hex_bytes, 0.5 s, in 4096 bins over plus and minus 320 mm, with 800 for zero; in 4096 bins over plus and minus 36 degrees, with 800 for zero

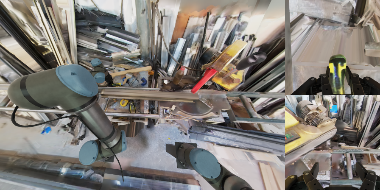R 698 340 249, 6 87 49, 100 -4 -6, 88. L -370 759 529, 4 100 0, -4 0 100, 38. Camera 777, -4 89 46, 100 5 0

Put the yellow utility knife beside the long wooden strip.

8008008008008008000007FC7FF7FF8018068226A5
